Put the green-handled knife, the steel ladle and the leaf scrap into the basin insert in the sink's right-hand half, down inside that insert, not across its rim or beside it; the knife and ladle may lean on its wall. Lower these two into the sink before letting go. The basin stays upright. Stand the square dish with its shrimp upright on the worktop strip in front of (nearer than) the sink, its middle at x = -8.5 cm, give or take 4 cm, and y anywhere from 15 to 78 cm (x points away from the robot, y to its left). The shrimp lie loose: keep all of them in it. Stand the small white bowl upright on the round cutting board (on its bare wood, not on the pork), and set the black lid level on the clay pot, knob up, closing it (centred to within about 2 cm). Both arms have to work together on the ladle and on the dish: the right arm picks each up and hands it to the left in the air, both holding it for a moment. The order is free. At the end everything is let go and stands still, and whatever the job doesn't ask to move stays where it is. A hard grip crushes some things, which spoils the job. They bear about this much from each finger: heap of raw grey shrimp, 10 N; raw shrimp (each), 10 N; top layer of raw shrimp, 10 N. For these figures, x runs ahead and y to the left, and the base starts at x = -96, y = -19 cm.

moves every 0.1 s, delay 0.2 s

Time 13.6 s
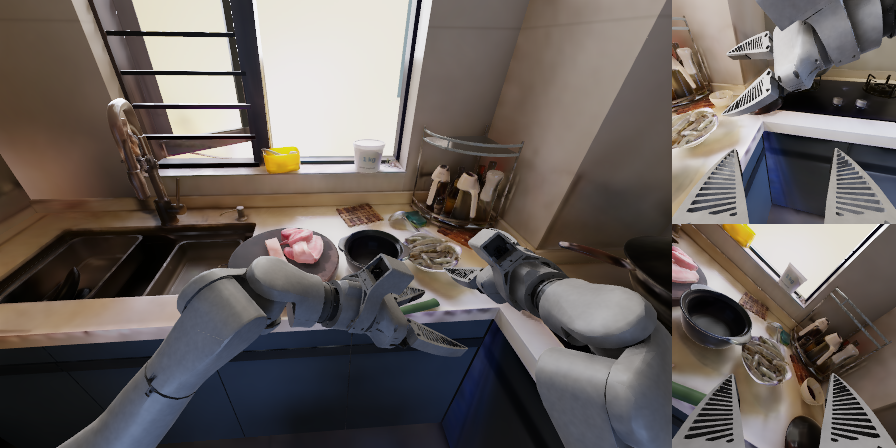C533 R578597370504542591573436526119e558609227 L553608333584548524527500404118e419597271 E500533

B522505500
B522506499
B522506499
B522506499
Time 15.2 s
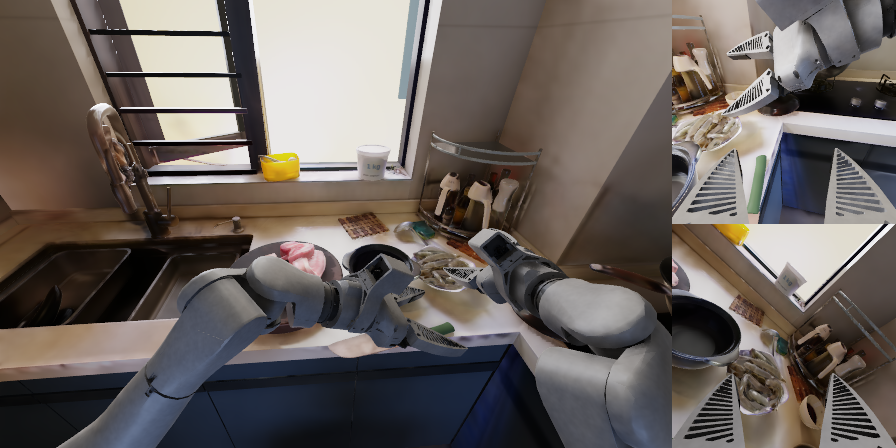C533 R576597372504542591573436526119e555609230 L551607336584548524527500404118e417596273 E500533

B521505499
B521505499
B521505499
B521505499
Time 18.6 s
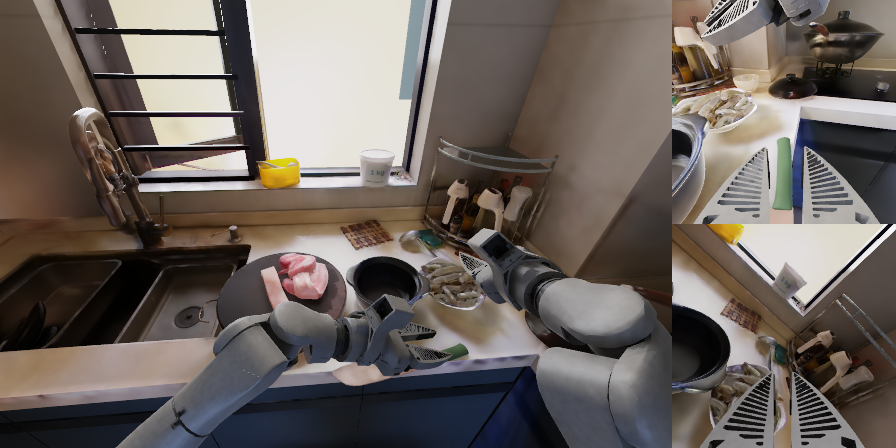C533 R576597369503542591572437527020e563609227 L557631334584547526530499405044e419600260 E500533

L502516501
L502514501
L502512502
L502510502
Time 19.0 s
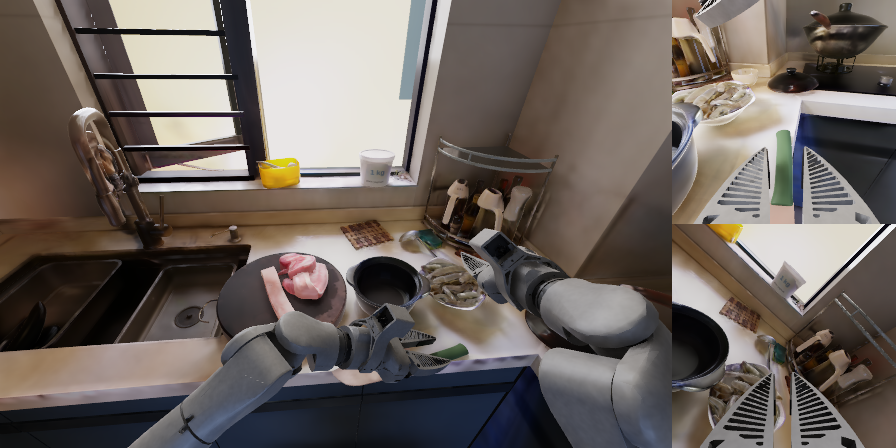C533 R577597369503542591572436527020e565609227 L558637334584547526530499405044e420601260 E500533

L501510501
L501510501
Re507500501 L501507501
Re507500501 L500503501
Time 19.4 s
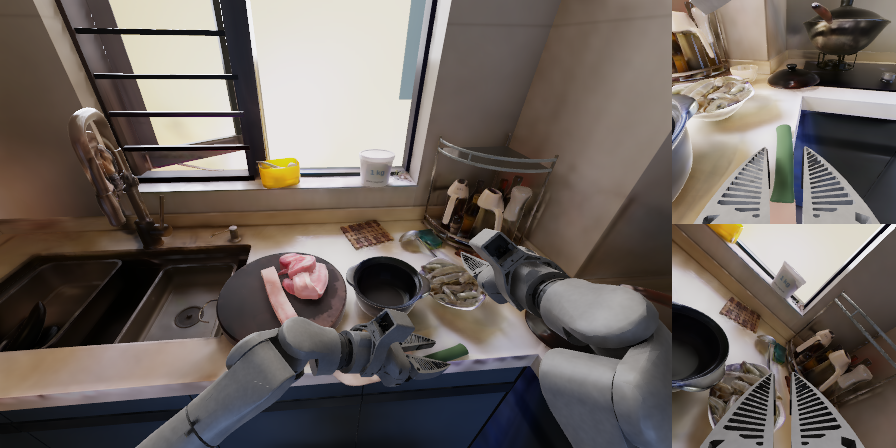C533 R577597369503542591572436527020e566609226 L559641334584547526530499405044e420601259 E500533

L500501501500500500492
L500501501500500500492
L500501501500500500484
L500500500500500500484
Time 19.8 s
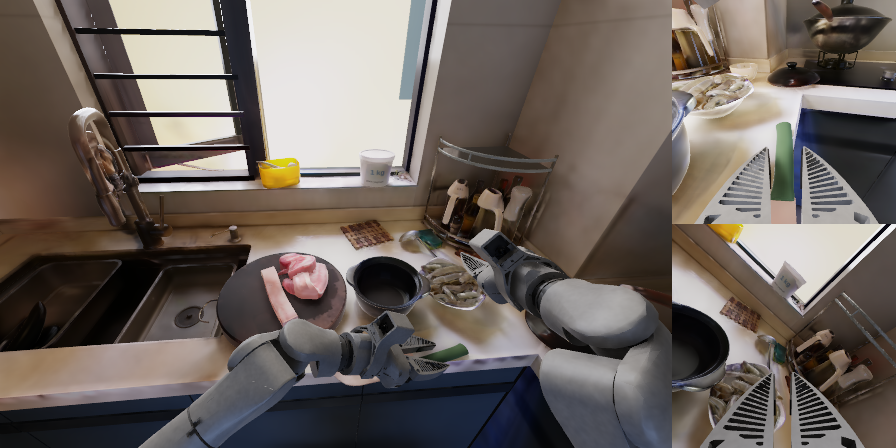C533 R577597369503542591572436527020e567609226 L559641334584548526530499405036e420601259 E500533

L500500500500500500484
L500500500500500500484
L500500500500500500492
L500500500500500500492
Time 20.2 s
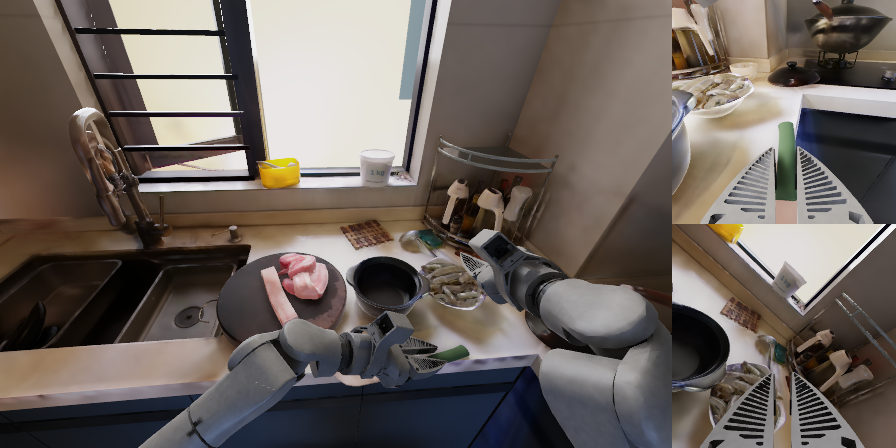C533 R577598369503542591572437527020e567609226 L559642335584548526530499405025e420601259 E500533

L500500500500500500492
hold
L500496500
L500492500
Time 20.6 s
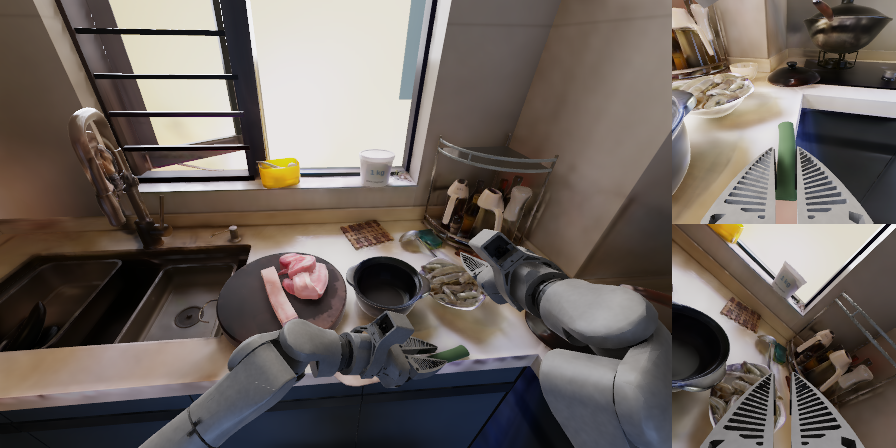C533 R577598369503542591572437527020e567609226 L559642335584548526530499405025e420601259 E500533

L500487501
L500484501
L500483501
L500485500
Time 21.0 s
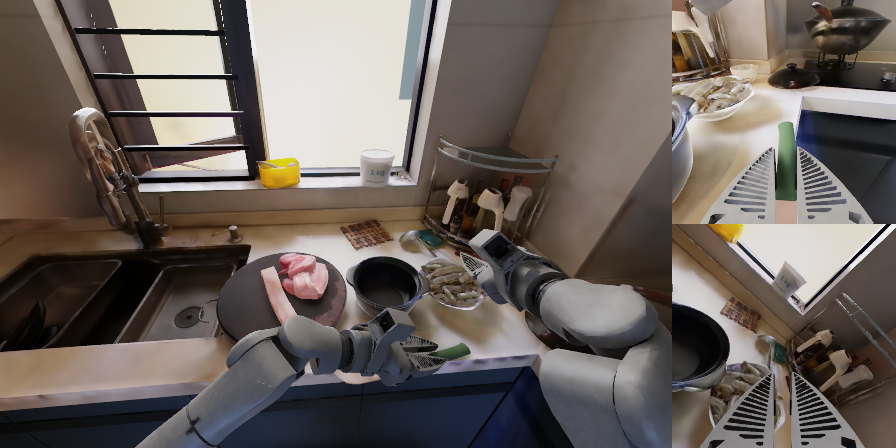C533 R577598369503542591572437527020e567609226 L559638334584548526530499405025e420601260 E500533

L500486501
L501487500
L500488501
L500490500
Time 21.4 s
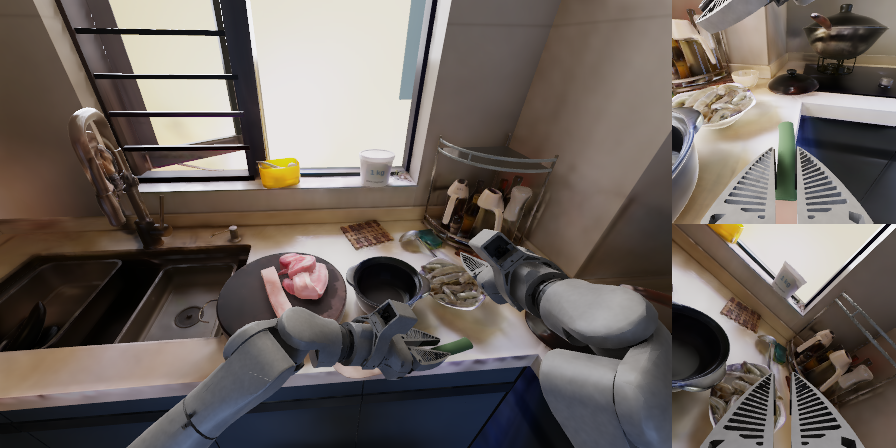C533 R577598369503542591572437527020e567609226 L559633335584548526530499405025e420600261 E500533

L500491500
L500491500
L500491501
L500493500
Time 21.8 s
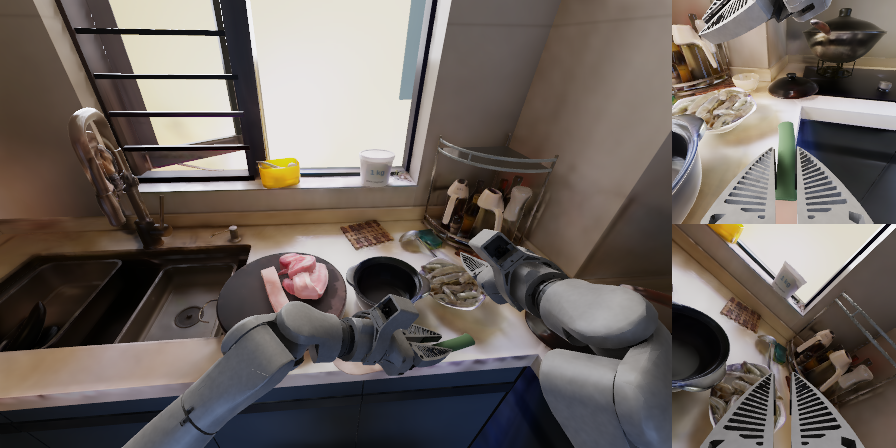C533 R577598369503542591572437527020e567609226 L559630334584548526530499405025e421600262 E500533

L501494500500501499490
L501494501500502498490
L501494502499503498490
L500495502
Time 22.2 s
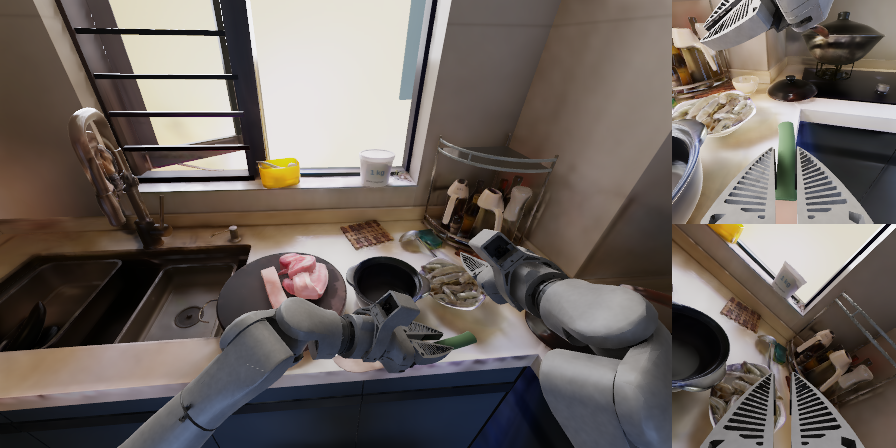C533 R577598369503542591572437527020e567609226 L559628334585547525529499404025e421600263 E500533

L500495503500502498490
L500495501
L500496502500501499490
L501496501499502499490
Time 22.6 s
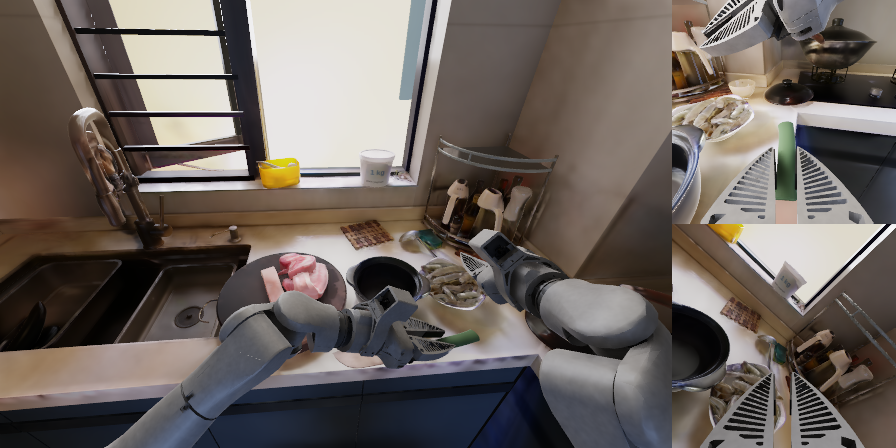C533 R577598369503542591572437527020e567609226 L559627335586546522526498403025e420599264 E500533

L501496502499503498490
L501495503499503497490
L501496502499503497490
L501496502499504497490
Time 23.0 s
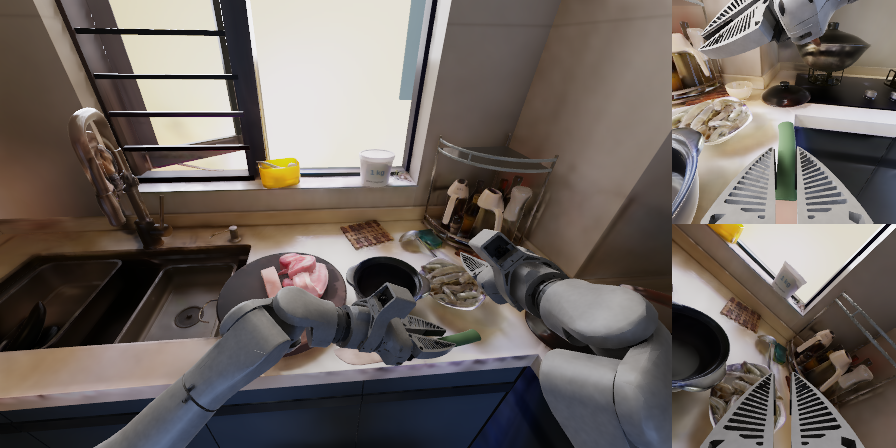C533 R577598369503542591572437527020e567609226 L560626335588544518522496403025e420598266 E500533

L501496503499504497490
L500496504499503497490
L500496503499503497490
L501496502500503497490
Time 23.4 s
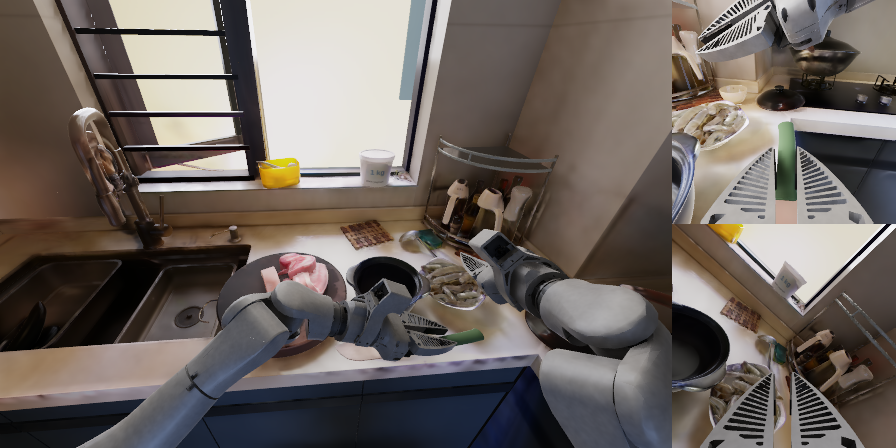C533 R577598369503542591572437527020e567609226 L560625335590541513517493402025e420598268 E500533

L500497502
L500498502
L500498501
L500498501
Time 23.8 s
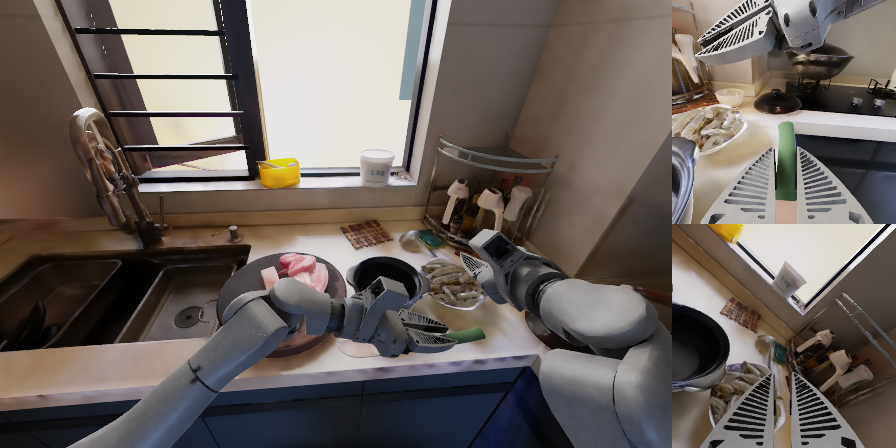C533 R577598369503542591572437527020e567609226 L561625335592539511514493401025e419597269 E500533

L500498501
L500498501
hold
hold
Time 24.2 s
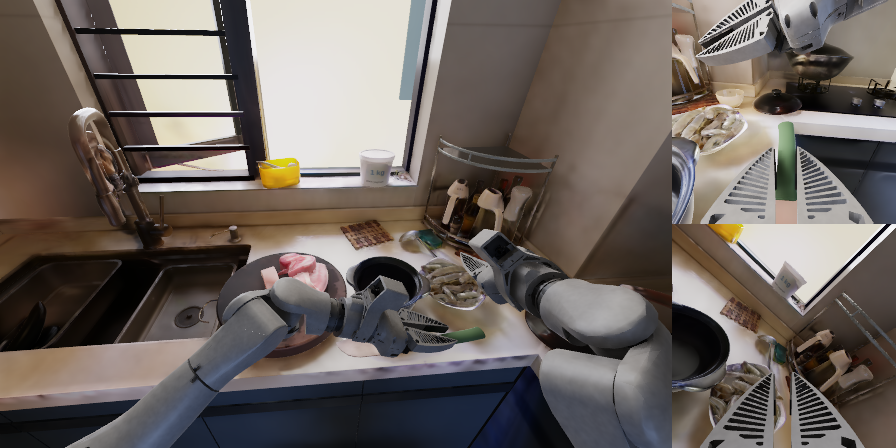C533 R577598369503542591572437527020e567609226 L561624335592539510514493401025e419597269 E500533

hold
L493494501499500500490e495498500
L473478501497501499490e482491499
L450460495496502500490e466481496
L435447481496505502490e454471493
L432444459497509505490e450464490
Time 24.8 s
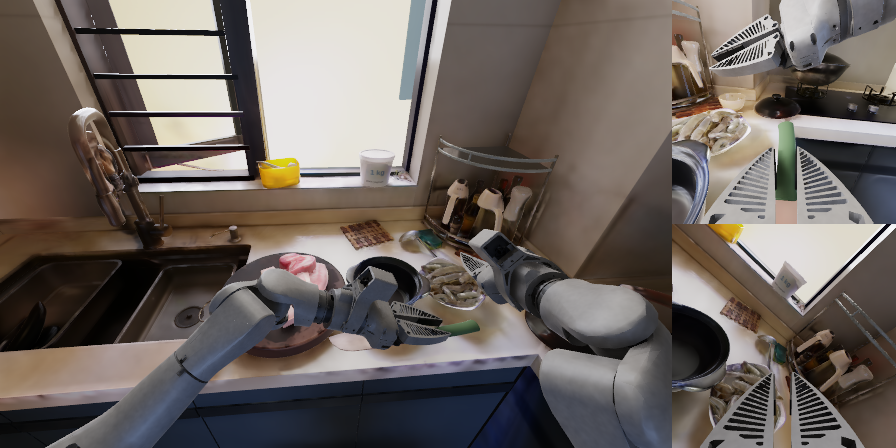C533 R577598369503542591572437527020e567609226 L551614336593537508513489401025e412592268 E500533

L437450442498511508490e453459488
L446463431498512511490e459459487
L458481435498511512490e469465488
L473495456498508509490e482477492
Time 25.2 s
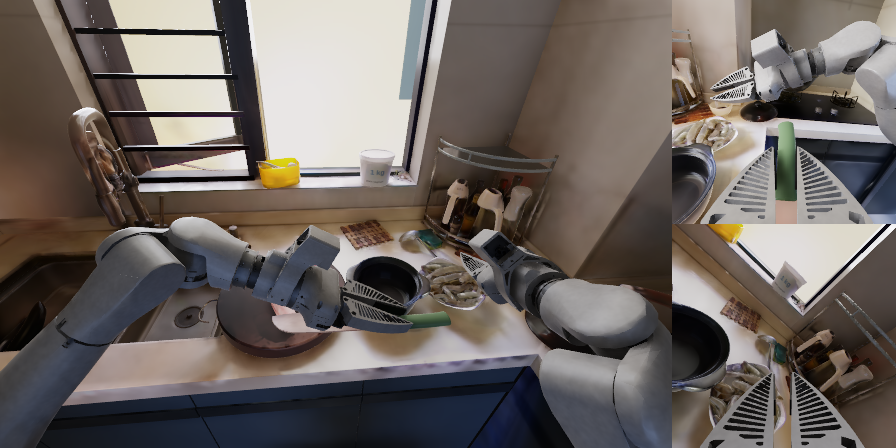C533 R577598369503542591572437527020e567609226 L526590315590543493499486401025e396580264 E500533

L488502481499503505490e492490496
L496503496
L499502500
hold
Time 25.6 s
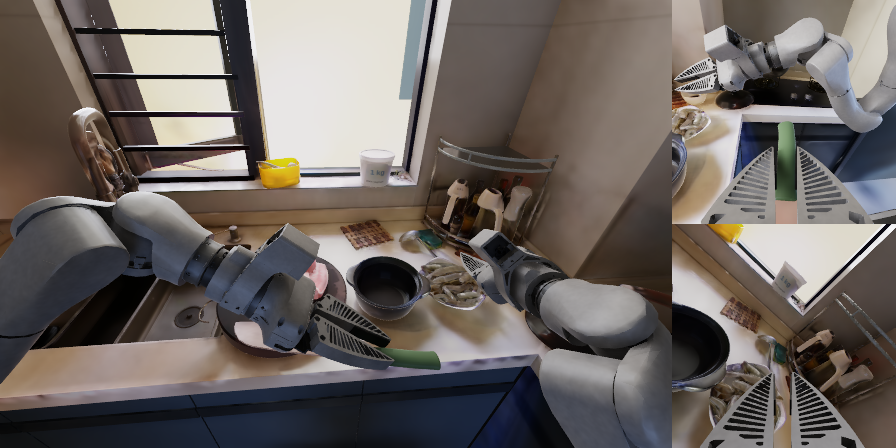C533 R577598369503542591572437527020e567609226 L519589303586550487494484401025e390573262 E500533

hold
hold
hold
hold
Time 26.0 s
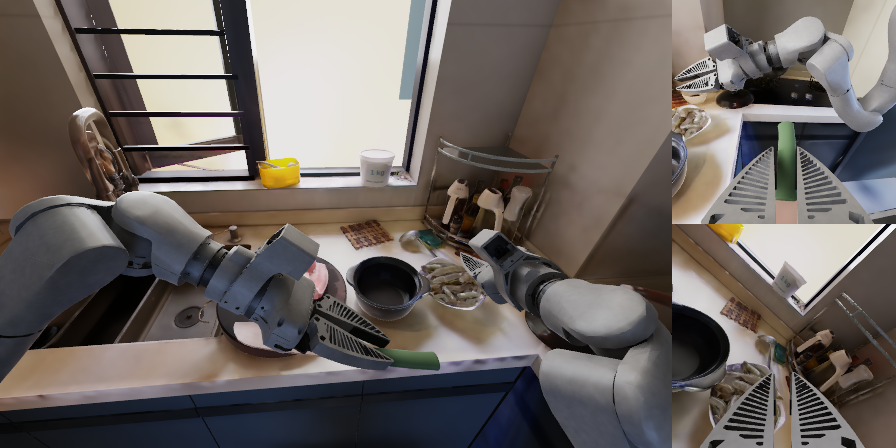C533 R577598369503542591572437527020e567609226 L519589304586550487494484401025e390572262 E500533

L499501506500499500490e500500499
L495501525501495499490e500501499
L489502552502489498490e500502498
L480504576502483497490e501502498
L468508595502479497490e501503498
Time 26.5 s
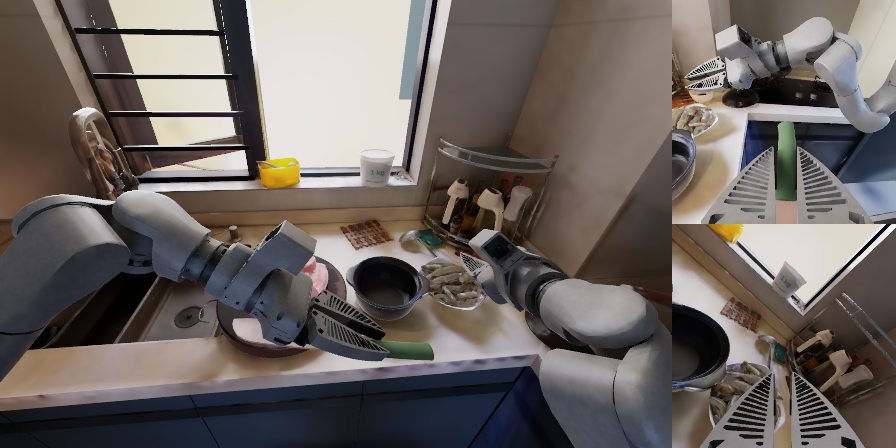C533 R577598369503542591572437527020e567609226 L517589313587549493501486401025e390573262 E500533

L453513606503476498490e501503499
L437519613503473499490e501503499
L420528613502471500490e501503498
L404537606501470502490e502504498
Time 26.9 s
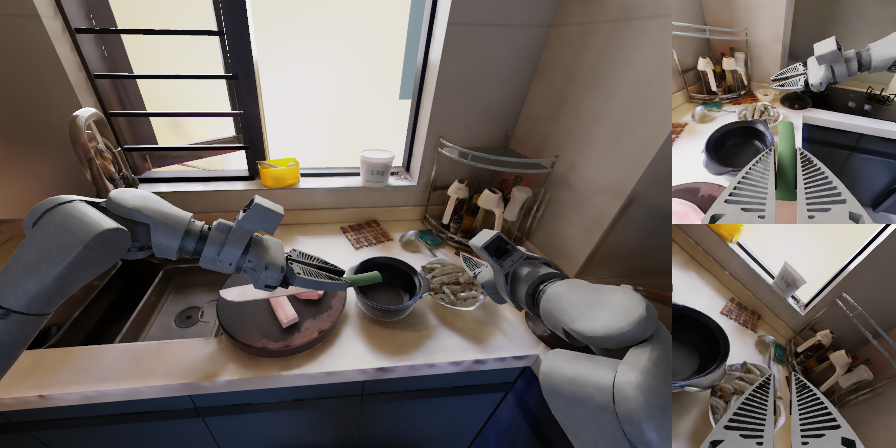C533 R577598369503542591572437527020e567609226 L499594354585547524533489406025e390573261 E500533

L393545593501471504490e502504498
L386551577500472505490e502504498
L384556560498473505490e502504498
L387559542497475506490e502504498
